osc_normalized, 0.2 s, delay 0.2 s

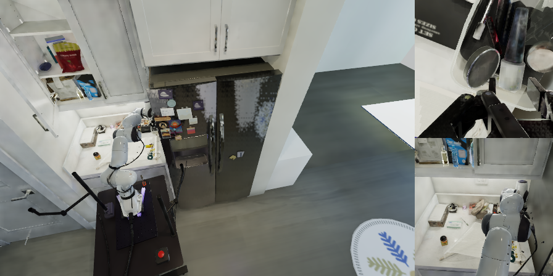R 689 -359 73, -1 -8 -100, 23 -97 8, 40. Camera -940 -346 1503, 65 -24 -72, -34 -94 0

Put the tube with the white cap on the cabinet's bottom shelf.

[-0.008, -0.027, -0.056, 0.001, 0.000, -0.040, 0.12]
